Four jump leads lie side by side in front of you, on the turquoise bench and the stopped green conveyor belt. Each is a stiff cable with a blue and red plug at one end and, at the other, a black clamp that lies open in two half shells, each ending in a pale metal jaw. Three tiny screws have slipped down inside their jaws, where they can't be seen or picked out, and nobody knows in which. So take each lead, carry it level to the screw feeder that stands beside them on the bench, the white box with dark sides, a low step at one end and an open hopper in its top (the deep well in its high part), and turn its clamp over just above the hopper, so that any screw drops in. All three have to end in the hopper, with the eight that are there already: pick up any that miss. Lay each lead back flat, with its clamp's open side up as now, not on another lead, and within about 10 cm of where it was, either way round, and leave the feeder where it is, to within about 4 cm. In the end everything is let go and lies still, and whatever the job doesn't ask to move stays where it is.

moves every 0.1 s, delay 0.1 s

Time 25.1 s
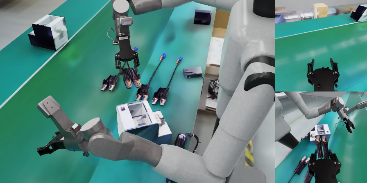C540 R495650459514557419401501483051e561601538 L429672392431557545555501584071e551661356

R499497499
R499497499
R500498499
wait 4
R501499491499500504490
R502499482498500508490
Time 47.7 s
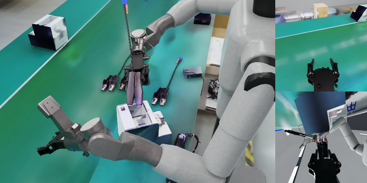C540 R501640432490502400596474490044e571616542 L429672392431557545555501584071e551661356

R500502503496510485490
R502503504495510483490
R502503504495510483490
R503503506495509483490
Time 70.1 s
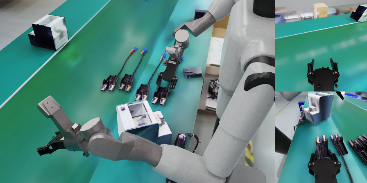C540 R532695484465557426410501543047e617610556 L429672392431557545555501584071e551661356

R499503499500500500516
R500502500500500500514
hold
hold
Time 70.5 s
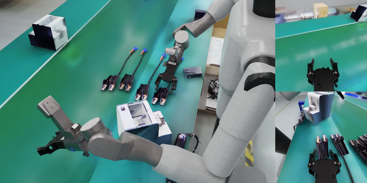C540 R532696484465557426410501543062e617610556 L429672392431557545555501584071e551661356

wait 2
R499490501
R499479501
R498462507
R497451511
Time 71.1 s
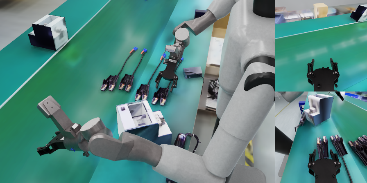C540 R533689484466557425409502542062e620607556 L429672392431557545555501584071e551661356

R495448519
R494450523
R495465521501501501509
R496479514501500501509
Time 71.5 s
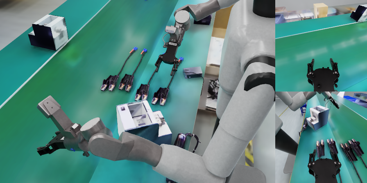C540 R532671492466558426410501543064e626600556 L429672392431557545555501584071e551661356

R498491506500500501506
R497496503
R499498501
hold
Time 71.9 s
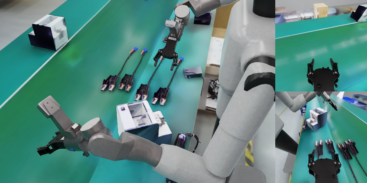C540 R531669493466557426409501542069e627599556 L429672392431557545555501584071e551661356

hold
hold
hold
hold
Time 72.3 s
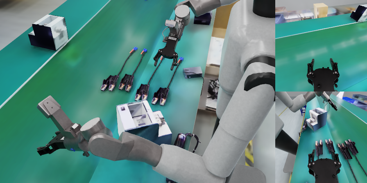C540 R532669493465557426410501543069e627599556 L429672392431557545555501584071e551661356

hold
hold
hold
hold
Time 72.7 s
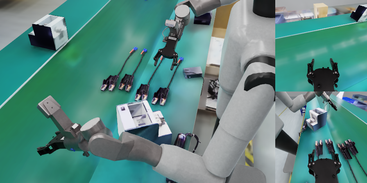C540 R531669493465557426410501543069e627599556 L429672392431557545555501584071e551661356

hold
hold
hold
hold
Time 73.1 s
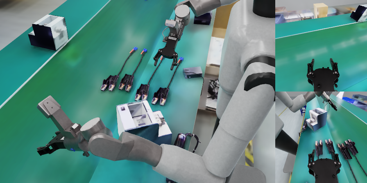C540 R531668493465557426410501543069e627599556 L429672392431557545555501584071e551661356

done
